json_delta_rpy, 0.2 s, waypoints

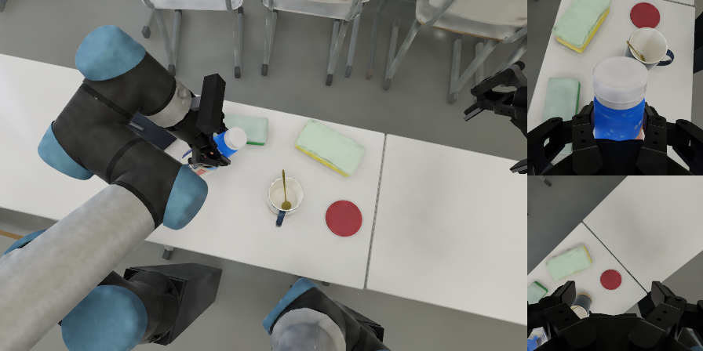R 381 -278 386, 2 0 -100, -67 -74 -1, 85. L 350 120 188, -3 -45 -89, -98 -14 11, 47. Camera 156 4 810, 24 4 -97, 22 -98 1

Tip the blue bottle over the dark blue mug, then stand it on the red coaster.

{"right": {"position": {"x": 0.7, "y": -0.4, "z": 0.0}}, "left": {"position": {"x": -39.2, "y": -71.7, "z": -16.4}, "rotation": {"roll": 34.1, "pitch": 4.1, "yaw": -7.0}, "grip": 0.08}}
